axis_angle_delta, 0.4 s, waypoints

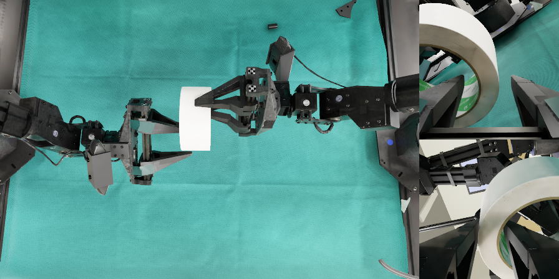R 18 14 234, 0 100 -2, -22 -2 -98, 21. L -32 42 165, 0 -100 -1, -83 1 -56, 39. Camera -156 11 814, 20 -2 -98, 2 -100 2

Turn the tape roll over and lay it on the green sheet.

right position: 0.6 -3.0 -1.8; rotation: -0.99 -0.08 -0.15 11.3; gripper: 0.0
left position: -0.1 7.1 3.4; rotation: -0.06 -0.84 0.53 0.8; gripper: 4.0
